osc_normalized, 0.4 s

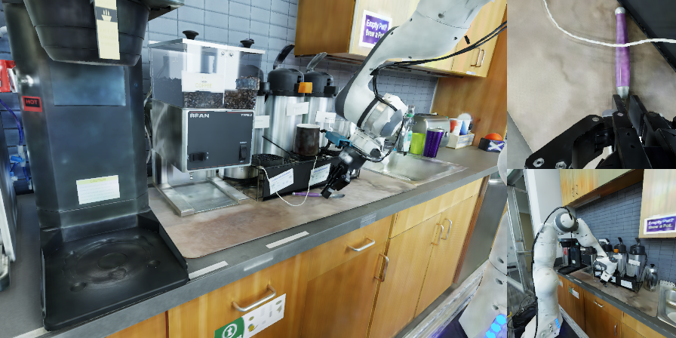R 496 -103 18, 29 38 -88, 79 -61 0, 12. Camera -32 623 345, 75 -60 -29, -61 -79 6

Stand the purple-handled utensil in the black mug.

[-0.012, -0.021, 0.013, 0.000, 0.000, 0.000, 0.99]
